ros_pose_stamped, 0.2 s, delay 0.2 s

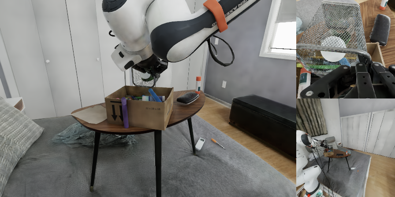R 569 264 181, 54 -60 -59, -75 -66 0, 6. Camera 36 612 292, 82 -49 -31, -52 -85 -3
pose: {position: {x: 0.5687, y: 0.2641, z: 0.1807}, orientation: {x: 0.813, y: -0.365, z: 0.413, w: 0.187}}
gripper: {position: 0.0061}

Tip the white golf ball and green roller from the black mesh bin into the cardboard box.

pose: {position: {x: 0.5583, y: 0.2756, z: 0.1763}, orientation: {x: 0.763, y: -0.329, z: 0.500, w: 0.243}}
gripper: {position: 0.0003}
